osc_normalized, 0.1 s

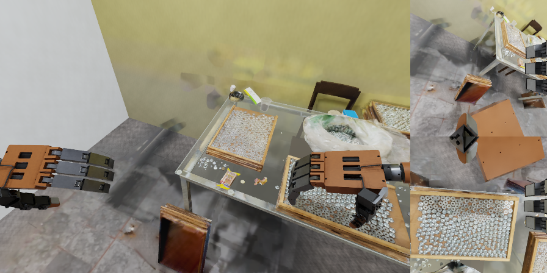R 373 -399 178, -23 -48 -85, -93 -14 33, 114, tips -128 -30 147, -226 -162 112, -203 -194 109, -175 -220 96. L 439 441 180, 31 3 -95, 66 -73 19, 121, tips -132 38 143, -217 178 106, -192 209 104, -161 232 94. Base. Camera 85 2 736, 74 0 -67, -1 -100 0

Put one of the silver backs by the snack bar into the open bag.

[0.000, 0.000, 0.000, 0.000, 0.000, 0.000, -1.00, 0.000, 0.000, 0.000, 0.000, 0.000, 0.000, 0.000, 0.000, 0.000, 0.000, 0.000, 0.000, 0.000, 0.000, 0.000, 0.000, 0.000, 0.000, -1.00, 0.000, 0.000, 0.000, 0.000, 0.000, 0.000, 0.000, 0.000, 0.000, 0.000, 0.000, 0.000, 0.024, 0.021, 0.015]
